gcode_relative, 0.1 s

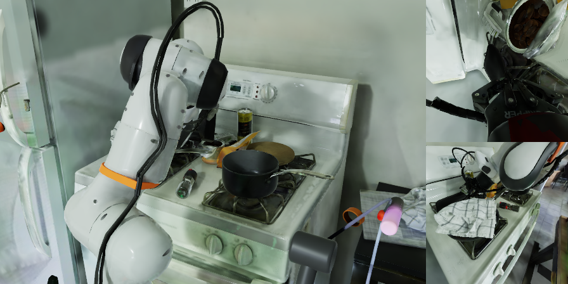R 691 263 82, 63 41 -66, -64 -21 -74, 7. Camera -484 -442 656, 82 41 -40, 44 -90 -1

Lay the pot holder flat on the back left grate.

G91 G1 X0.3 Y-0.2 Z0.1 A0.0 B0.0 C0.0 S0.0
